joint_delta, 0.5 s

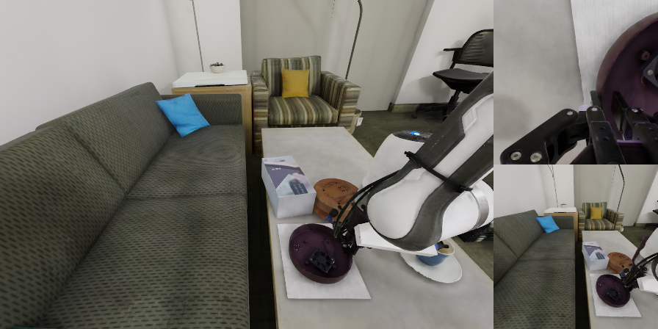R joints 13 77 2 -95 6 176 26, 534 154 45, 3 7 -100, 34 94 7, 18. Camera 264 472 547, 82 -13 -55, -17 -98 -3

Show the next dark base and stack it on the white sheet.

R463334507343490487473500
